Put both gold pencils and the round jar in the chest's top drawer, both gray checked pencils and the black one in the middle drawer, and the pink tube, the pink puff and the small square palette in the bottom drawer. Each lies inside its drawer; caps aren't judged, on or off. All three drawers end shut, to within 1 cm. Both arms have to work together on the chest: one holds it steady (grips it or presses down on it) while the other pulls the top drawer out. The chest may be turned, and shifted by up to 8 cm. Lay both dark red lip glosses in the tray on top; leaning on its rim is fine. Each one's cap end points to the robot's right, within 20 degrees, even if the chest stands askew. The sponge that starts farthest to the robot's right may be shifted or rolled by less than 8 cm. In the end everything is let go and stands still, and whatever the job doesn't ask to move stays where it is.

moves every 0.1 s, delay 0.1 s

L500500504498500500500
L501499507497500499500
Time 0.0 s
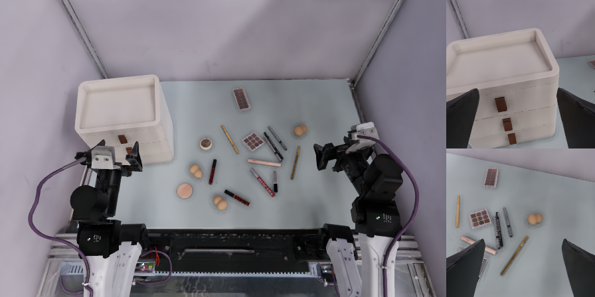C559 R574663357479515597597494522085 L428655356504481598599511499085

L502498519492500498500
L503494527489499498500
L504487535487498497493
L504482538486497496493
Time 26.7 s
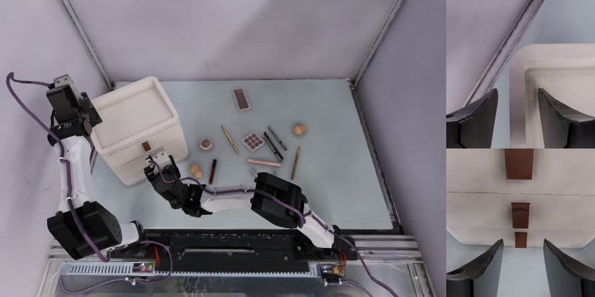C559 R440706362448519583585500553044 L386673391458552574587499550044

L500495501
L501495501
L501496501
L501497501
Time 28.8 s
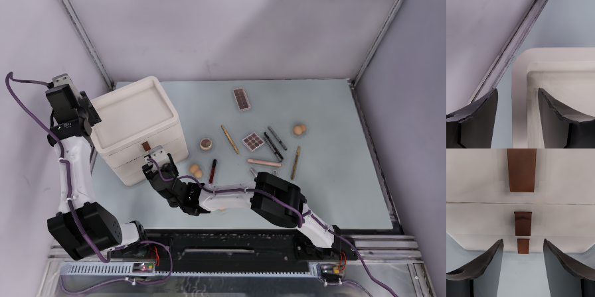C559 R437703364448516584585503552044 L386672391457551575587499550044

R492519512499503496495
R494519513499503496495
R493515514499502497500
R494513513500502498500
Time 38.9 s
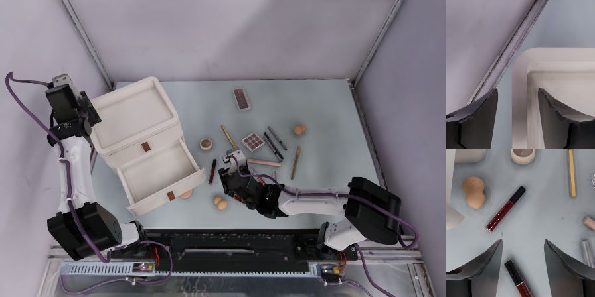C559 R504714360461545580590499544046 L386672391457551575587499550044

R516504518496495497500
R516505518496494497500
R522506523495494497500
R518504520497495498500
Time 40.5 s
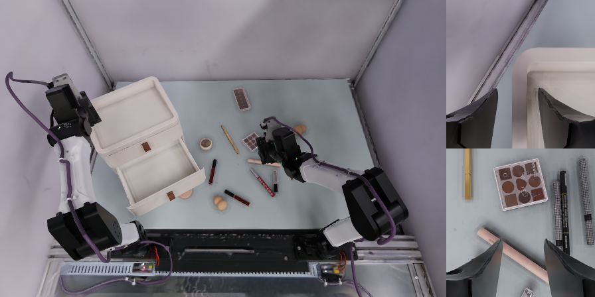C559 R539722387471562573592498539046 L386672391457551575587499550044

R507497525499493501500
R502497521499492501500
R500497520499493501500
R500497518500494501500
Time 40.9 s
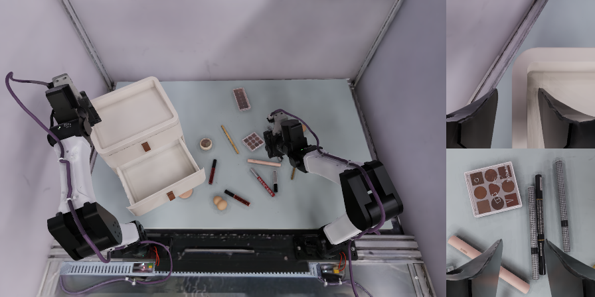C559 R544724392472565571592498538046 L386672391457551575587499550044

R498496516500494501500
R497495515501494502500
R496495516501494502500
R497495516501494502500
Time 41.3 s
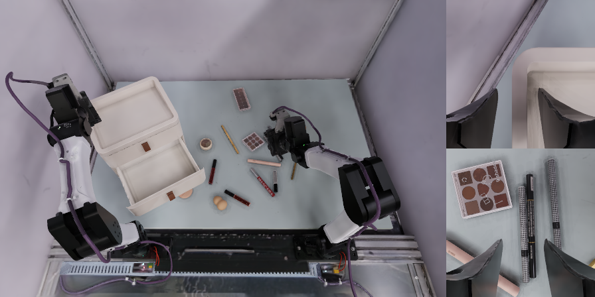C559 R547725394472566569592499539046 L386672391457551575587499550044

R497495517501494502500
R495494515501495502500
R493493513502495502500
R491492511502495502500
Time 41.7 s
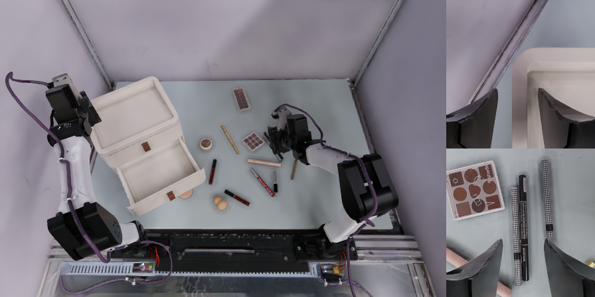C559 R548726396472568568592499539046 L386672391457551575587499550044

R491492511503495502500
R491492511503495502500
R491492511503495502500
R492493510503495502500
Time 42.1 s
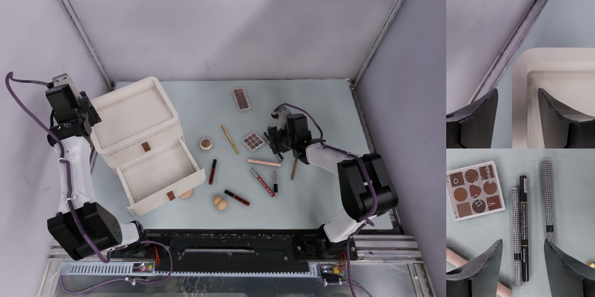C559 R547725397470567568591500540046 L386672391457551575587499550044

R495495507502497501500
R497497504
R499497503
R500498502
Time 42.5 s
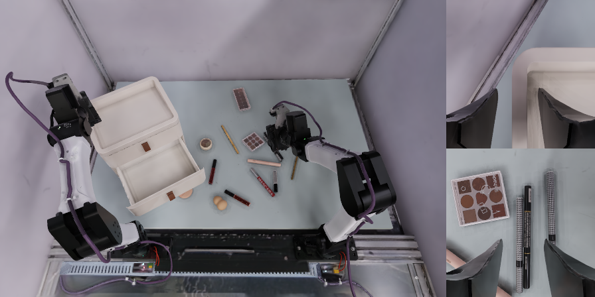C559 R546724398468566568590500543046 L386672391457551575587499550044

R500499502
R500499501
hold
R501508501501500500495
R501516502501500500495
R501522501
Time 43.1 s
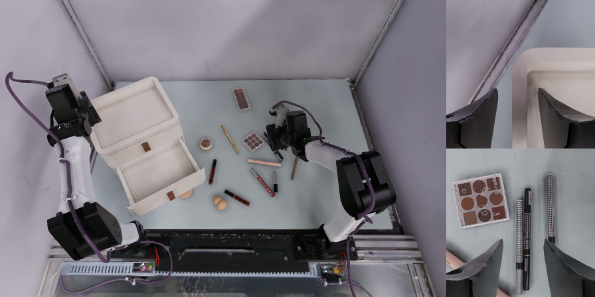C559 R546724399467565569590499543042 L386672391457551575587499550044

R501522497
R502522493
R503521491
R503523490
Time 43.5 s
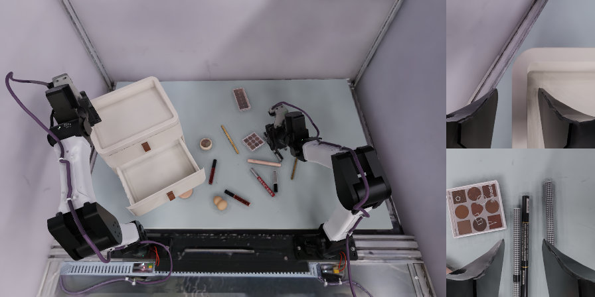C559 R545727402467563570590499543041 L386672391457551575587499550044

R504525488496500499500
R504523488496500499500
R504521488496500499500
R503521488497500499500
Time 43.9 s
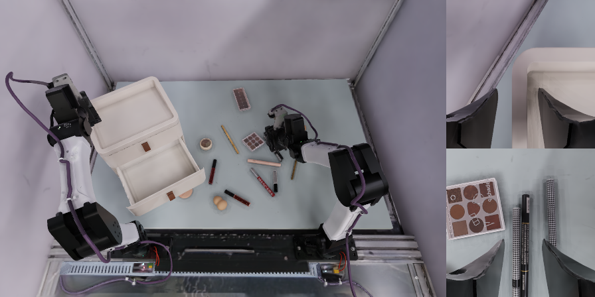C559 R545730402467563570590499543041 L386672391457551575587499550044

R503521488497500499500
R503519487496500499500
R503516487496500499500
R503513488496500499500
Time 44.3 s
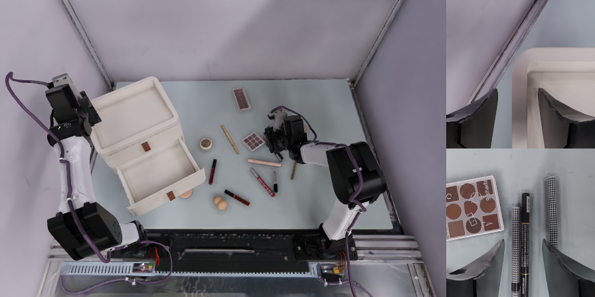C559 R545732402467563570590499543041 L386672391457551575587499550044

R503513488496500499500
R503514487496500499500
R503512488496500499500
R502509491
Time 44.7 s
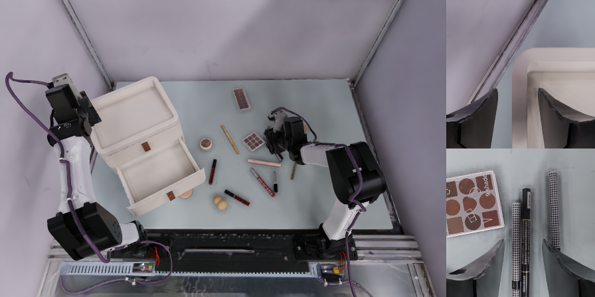C559 R546734399468565569590499543041 L386672391457551575587499550044

R501503497
R500502498
R500502498
R500501498
R500501498
R500502498
R500501498
R500502498
R501501498
R501501499
R501502498
R500501498500500500460
